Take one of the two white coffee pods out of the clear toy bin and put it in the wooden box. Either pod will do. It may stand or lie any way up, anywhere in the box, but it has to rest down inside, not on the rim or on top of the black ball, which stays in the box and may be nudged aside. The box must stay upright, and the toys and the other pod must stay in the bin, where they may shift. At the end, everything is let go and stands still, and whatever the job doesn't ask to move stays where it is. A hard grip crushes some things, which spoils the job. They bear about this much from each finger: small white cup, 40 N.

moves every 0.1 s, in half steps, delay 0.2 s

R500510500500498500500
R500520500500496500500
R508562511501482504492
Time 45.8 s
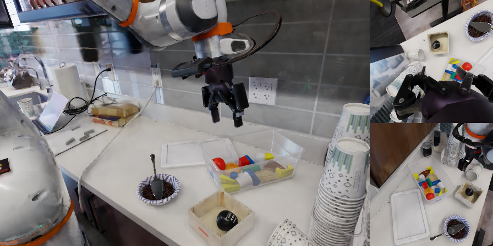C523 R518564386513597480452524585086e424461324

R517600521503466505492
R536630548504446509489
R555642569505432513500
R576630595505420515492
R592612614506412517500
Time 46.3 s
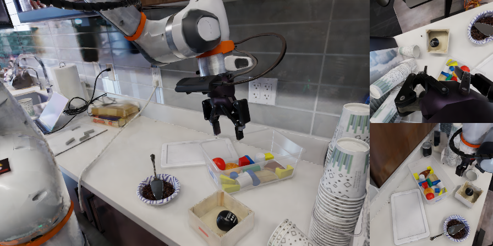C523 R520576390514598483438522576076e430462329

R604588632506408519492
R612572641506406519495
R618558650508406519492
R621550655508408519500
R617542654506416517500
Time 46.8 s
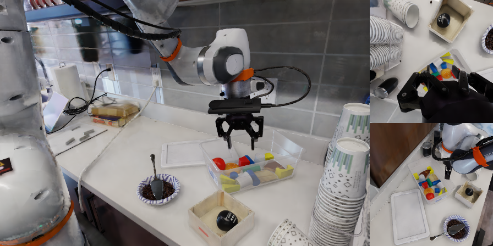C523 R534594409510599493406512532065e452468345

R616536648506424517500
R599526629505440515500
R585520609505454515500
R560514576502472512500
R541506551502482510500
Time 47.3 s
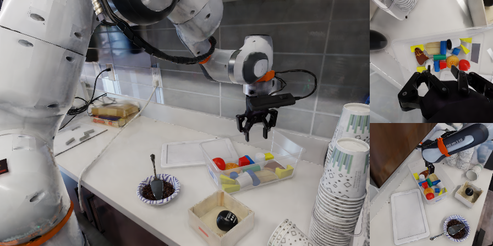C523 R553600433505600499401505484062e472484359

R522502528504490507500
R511496514503494505500
R504494507501496506500
R498492502501496506500
R498492502501498506500
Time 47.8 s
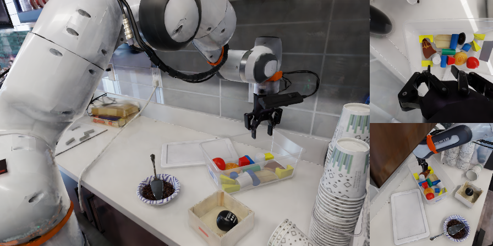C523 R560603441503600499403502475062e479493364

R496494501501498506500
R498496500
hold
hold
hold
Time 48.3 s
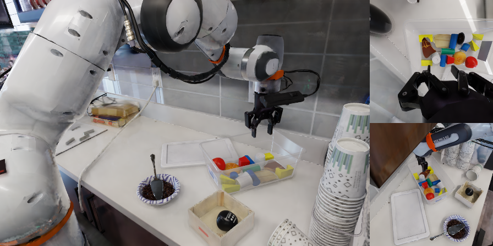C523 R560601441501600500403500474062e479494364

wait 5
R500510500
R500520502
R501554506
R504586511
R507612515
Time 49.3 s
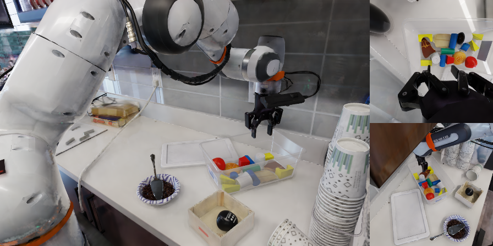C523 R559603441499600500403499474062e480495365

R511626516
R513616516503500493500
R515602513502500491500
R516566511502498491500
R516538509500498492500
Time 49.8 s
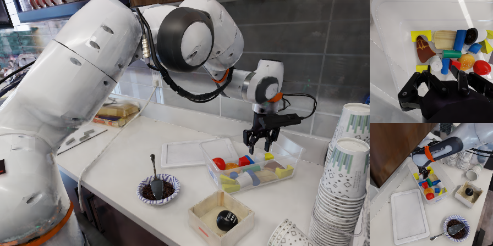C523 R558622441496600500403496475062e484503367

R518514509500498490500
R518502509500498490500
R513498505500498490460
R511498504500498490460
R509500502498498490460
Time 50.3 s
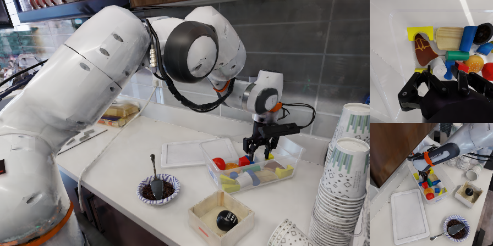C523 R558629442496600500403496475061e486508369

R509500502498498492470
R508500500498498492478
R508500500498498492478
R508500500498498492478
R508500500498498492490
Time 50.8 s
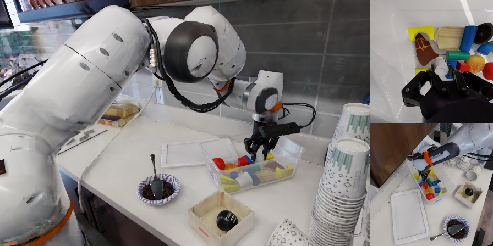C523 R559629442496600501403497475042e486508369

R506502499498498492490
R504502497
R501502496
R499502494
R499502494
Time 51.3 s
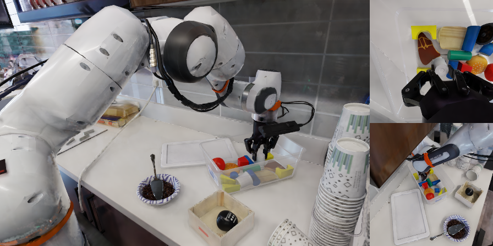C523 R560628443500600500404500473042e486508369

R499502494
R497502495
R497502495
R497502495
R497502495
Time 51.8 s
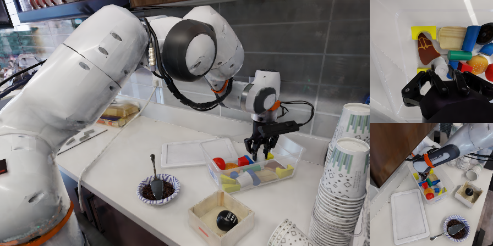C523 R560628443501600501404501474042e485507369

R497502495
R497502495
R494492493
R494484491
R491442487
R489400486
R479356476
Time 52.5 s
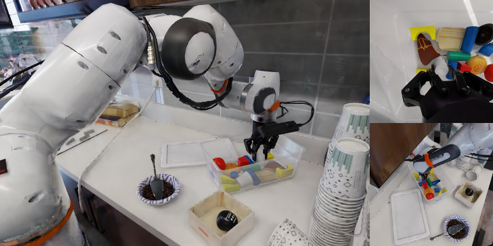C523 R559628442501600500404501474042e485505369

R463326460
R442324436499496504490
R423332420501490506490
R401358404502484508490
R386378392502478508490
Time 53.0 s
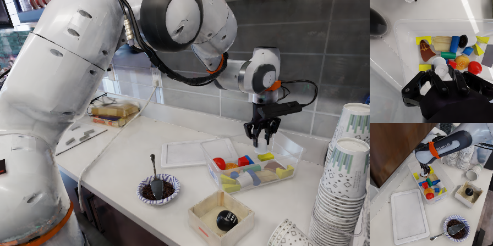C523 R558607437504600499404503474042e478492362

R377402384504472509490
R370418379504470509490
R367438376506468507490
R369454375507468505490
R372474379509466502490
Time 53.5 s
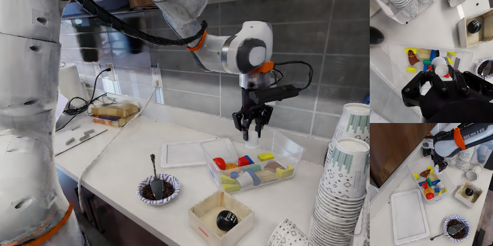C523 R541590415501600497407500463042e460472348

R376490382510466500490
R383512387510468498490
R390526392510470498490
R405548405510472498490
R420564418509474496490
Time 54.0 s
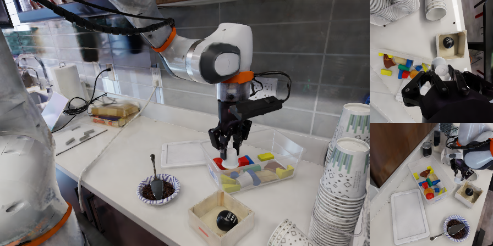C523 R519591390499600496415497448042e440463335

R446564446509478496490
R469562467509482496490
R493536493510488498490
R510516508510490498490
R522500520508492498490
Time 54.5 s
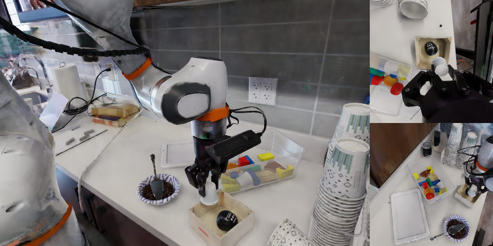C523 R503606373499600496421497439042e431461330

R528492527508494498490
R528488527508494498490
R528488527508494498490
R528488527508494498490
R526488527508496498490
